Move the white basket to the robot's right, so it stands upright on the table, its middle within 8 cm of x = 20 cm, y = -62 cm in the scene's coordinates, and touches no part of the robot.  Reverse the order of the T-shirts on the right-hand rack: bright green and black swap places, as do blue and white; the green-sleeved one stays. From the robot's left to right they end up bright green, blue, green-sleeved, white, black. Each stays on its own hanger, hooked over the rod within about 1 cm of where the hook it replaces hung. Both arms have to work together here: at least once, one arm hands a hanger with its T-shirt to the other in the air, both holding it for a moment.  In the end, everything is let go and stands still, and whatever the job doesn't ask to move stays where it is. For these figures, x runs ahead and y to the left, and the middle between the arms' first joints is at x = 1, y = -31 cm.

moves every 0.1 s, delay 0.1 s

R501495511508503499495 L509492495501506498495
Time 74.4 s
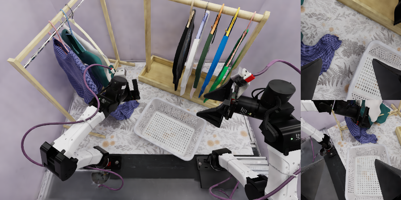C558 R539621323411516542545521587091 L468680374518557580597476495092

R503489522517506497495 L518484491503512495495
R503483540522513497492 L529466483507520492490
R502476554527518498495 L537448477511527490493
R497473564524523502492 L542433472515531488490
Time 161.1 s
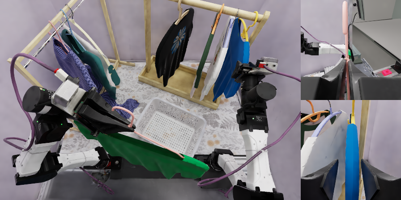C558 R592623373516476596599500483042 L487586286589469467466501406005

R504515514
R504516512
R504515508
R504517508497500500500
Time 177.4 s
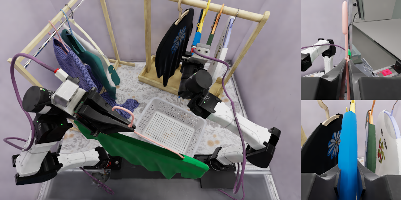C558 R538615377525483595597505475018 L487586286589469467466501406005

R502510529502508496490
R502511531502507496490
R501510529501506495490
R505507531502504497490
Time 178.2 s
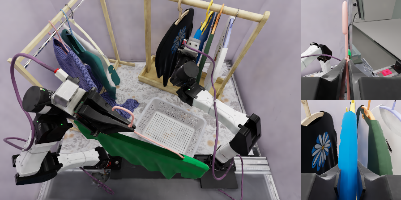C558 R543625395543481588590501457018 L487586286589469467466501406005

R499507524502493498490
R495509521501493497490
R494511518500493497490
R493513515500494497490
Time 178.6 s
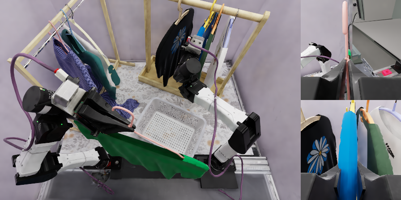C558 R547626400543480588590503456018 L487586286589469467466501406005

R494514514500494497490
R494516513499494497490
R494516513499494497490
R494516511499495497490
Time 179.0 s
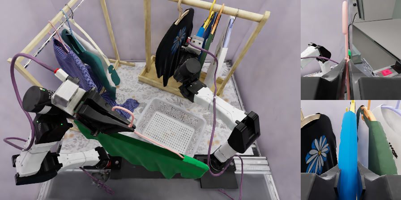C558 R547628402543479588590503457018 L487586286589469467466501406005

R493516510499495496490
R493514510499495496490
R493511509499495497490
R494507508499495497490
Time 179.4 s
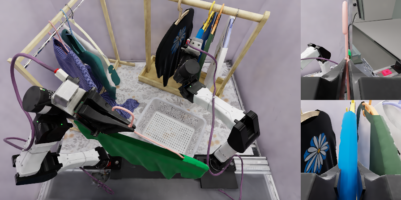C558 R547630403543480588590502457018 L487586286589469467466501406005

R494506507499495497490
R494506507499495497490
R494506507499495497490
R494507507499495497490
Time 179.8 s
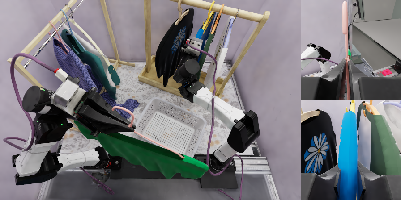C558 R547630403542479588591502458018 L487586286589469467466501406005

R495507505499496497490
R496506504499498498490
R498504502
hold
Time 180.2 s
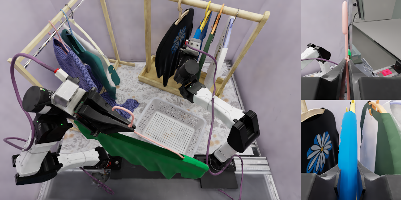C558 R546632404538479590592500461018 L487586286589469467466501406005

hold
hold
hold
R501501500499501500518
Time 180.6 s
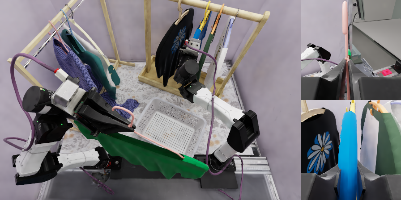C558 R545632405538479590592500462018 L487586286589469467466501406005

R501501500499501500518
R499498493498502499517
R498495486498503499500
R493485474498504498500
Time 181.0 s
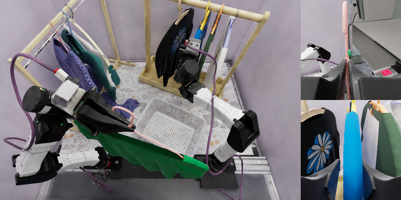C558 R545632405538479590592500462035 L487586286589469467466501406005

R490475463498505498500
R488457454499506499500
R492440450500507501500
R488439460501506504500
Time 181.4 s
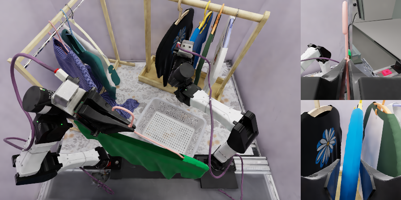C558 R539630399536480591592495462035 L487586286589469467466501406005

R481451473499505504500
R467474494497504502505
R453495511494502498505
R447506519493501495506
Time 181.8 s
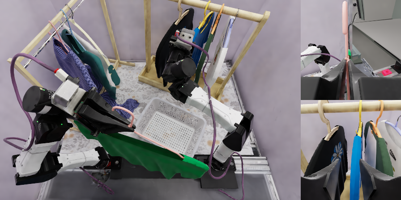C558 R529610391538477590592505462038 L487586286589469467466501406005

R448505518494500495500
R456500512496499496500
R461496508497499497500
R472497504497499497500
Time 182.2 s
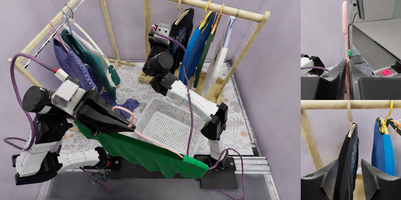C558 R512612399536478591593503464042 L487586286589469467466501406005

R479498501497499497500
R489502498496500495500
R495501496497500496500
R497500494497500497500
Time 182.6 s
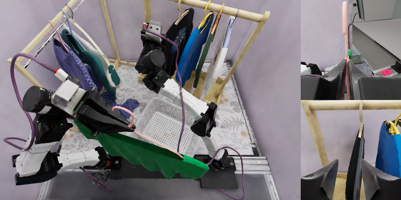C558 R506611402535478591594504465042 L487586286589469467466501406005

R498499494497500497500
R498499494497500497500
R498499494498500497500
R499499495
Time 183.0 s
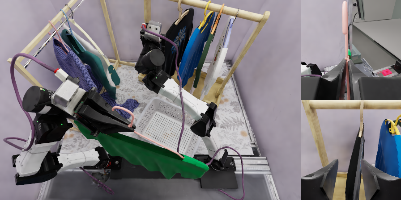C558 R505611401534479591594502465042 L487586286589469467466501406005

R501499496
R503499498
R503499499
R503499499
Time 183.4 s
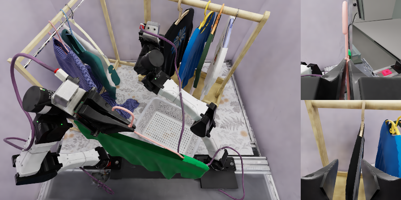C558 R504612400533479592594500466042 L487586286589469467466501406005

R503499499
R502498499
R502498499
R502498499
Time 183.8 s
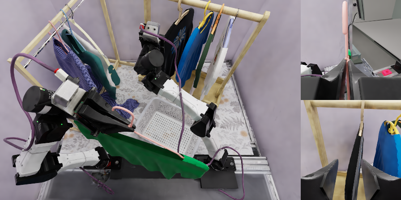C558 R505612400534479592594499465042 L487586286589469467466501406005

R502498499
R501498499
R501498499
R501498499
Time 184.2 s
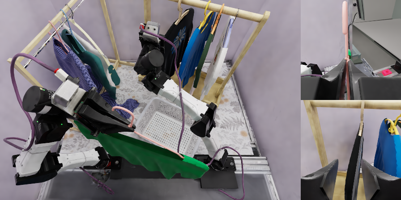C558 R505612400534479592594499465042 L487586286589469467466501406005

R501498499
R501498500
R501498500
R501498500
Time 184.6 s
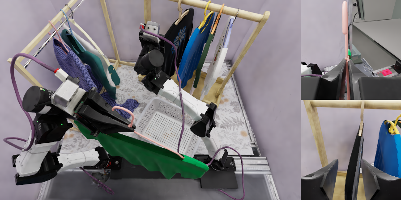C558 R505612400534479592594499465042 L487586286589469467466501406005

R501498500
R501498499
hold
hold
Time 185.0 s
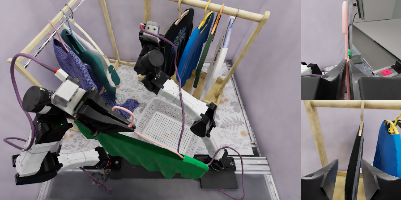C558 R505612400534479592594499465042 L487586286589469467466501406005

hold
hold
hold
hold
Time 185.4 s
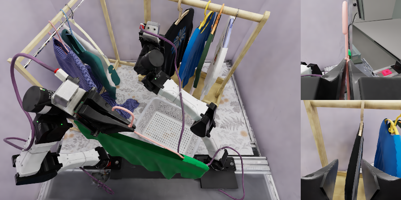C558 R505612400534479592594499465042 L487586286589469467466501406005

hold
hold
hold
R506503502501503502500
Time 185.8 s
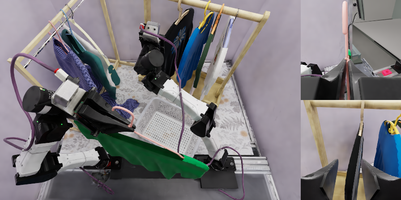C558 R505612400534479592594499465042 L487586286589469467466501406005

R511507504502506504500
R516520510501510503500
R517535517500513501500
R513536518498511498500
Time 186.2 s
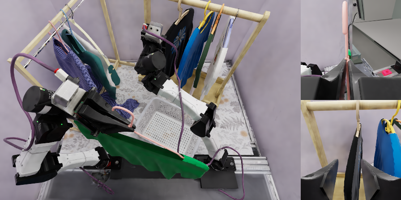C558 R507612400538478590592505462042 L487586286589469467466501406005

R510541523498510497500
R503547526496509496500
R498551528495508494500
R496551530495506493500
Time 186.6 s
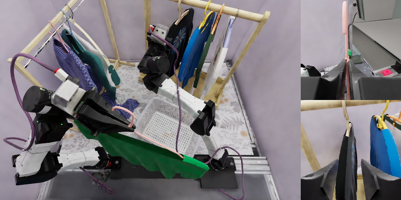C558 R513616403547478585588509453042 L487586286589469467466501406005

R497546529495504493500
R498538526495502494500
R498533524496501495500
R496530522497500495500
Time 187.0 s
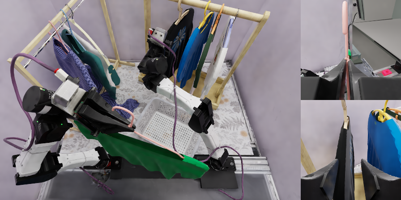C558 R515623407550479584586506450042 L487586286589469467466501406005

R495527519497500495500
R496525518496500494500
R497523518496500494500
R498525519496500494500
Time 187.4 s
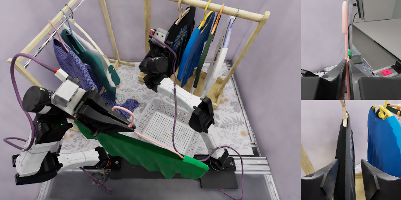C558 R516625409552479583586507449042 L487586286589469467466501406005

R499525520496500493500
R497522517496500493500
R496519515497499493500
R494517513497499494500
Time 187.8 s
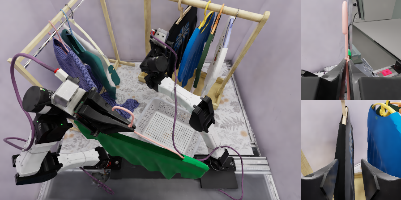C558 R517627411552480583585506448042 L487586286589469467466501406005

R494517513497499494500
R494517512497499494500
R494517512497499494500
R495516512497499494500
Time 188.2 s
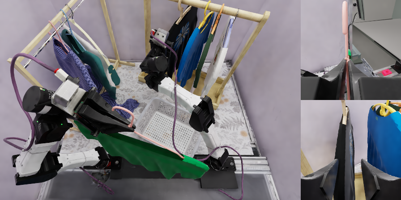C558 R517627412552479583585506448042 L487586286589469467466501406005

R496515510497500495500
R496513508497500496500
R495511505498500498500
R495509503
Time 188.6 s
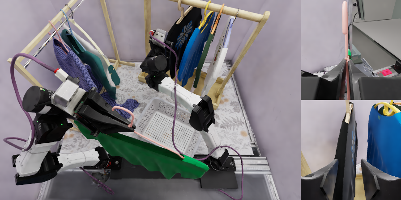C558 R517630414551479583586502448042 L487586286589469467466501406005

R497505501
R499502499
hold
R501499498
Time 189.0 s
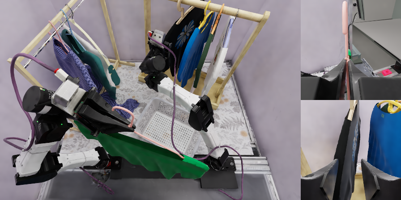C558 R516632415550479584586500449042 L487586286589469467466501406005

R501499498
R501499498
R501499498
R501499498
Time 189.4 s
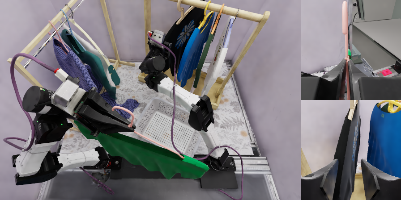C558 R516632415550479584586499449042 L487586286589469467466501406005

R501498498
R501498498
R501498498
R502498498
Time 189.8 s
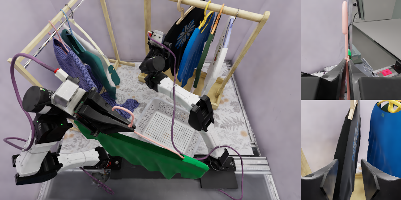C558 R516632415550479584586499449042 L487586286589469467466501406005

R502498499
R502498499
R502498499
R501498499
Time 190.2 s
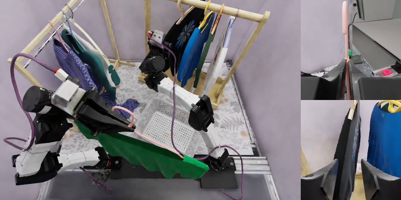C558 R516632415550479584586499449042 L487586286589469467466501406005

R501498499
R501498499500500500460
R501498499500500500460
R501498499500500500470
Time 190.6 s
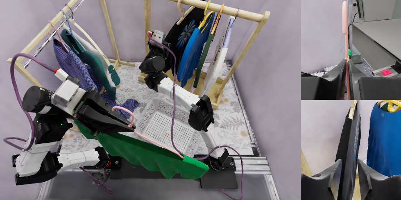C558 R516632415551480584586500448015 L487586286589469467466501406005

R500497499
R501497499
R501497499
R501492499
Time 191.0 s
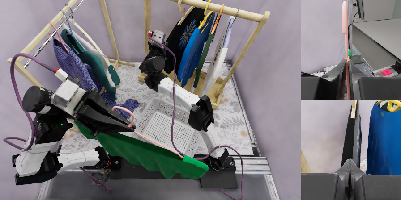C558 R516632415551480584585500448000 L487586286589469467466501406005

R500486498
R500486498
R501487498
R500493500
